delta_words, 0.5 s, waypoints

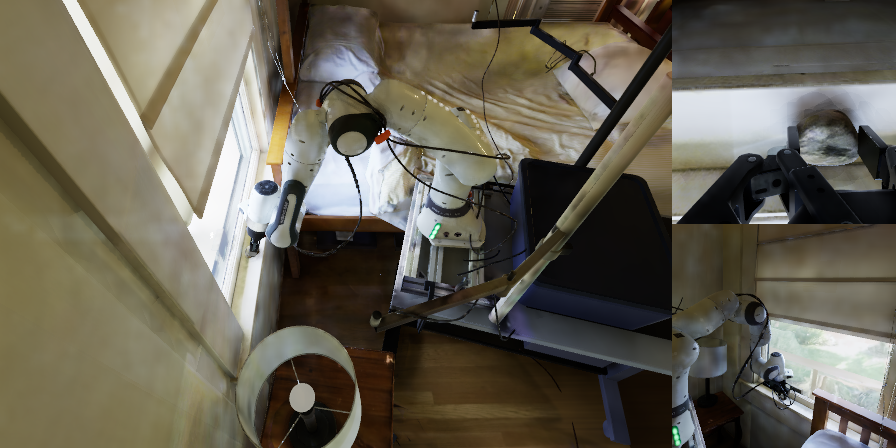R -309 1076 736, -30 95 0, -2 0 -100, 47. Camera 991, 0 78 62, 100 0 0

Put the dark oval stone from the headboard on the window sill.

R right 4 up 5 open 35
